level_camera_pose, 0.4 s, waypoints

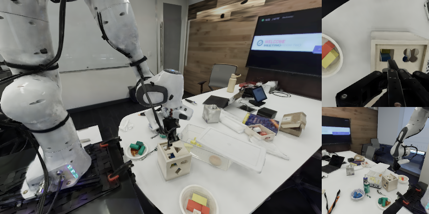R 42 433 475, -1 100 1, -35 -1 94, 0. Camera 649, 0 44 90, 100 0 0
R510608369499600501465499594000

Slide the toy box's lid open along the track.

R512615370500600501466499594000
